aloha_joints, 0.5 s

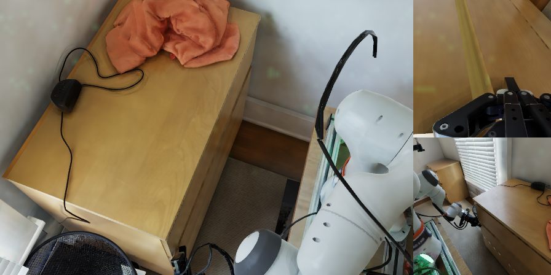R joints 72 98 -21 -70 -24 113 48, 387 200 -290, 33 -87 -37, -41 23 -88, 0. Camera 226 430 1001, 15 -44 -89, -94 -33 0
[1.260, 1.718, -0.367, -1.220, -0.425, 1.971, 0.843, 0.00]

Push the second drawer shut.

[1.240, 1.754, -0.357, -1.157, -0.462, 1.966, 0.865, 0.01]
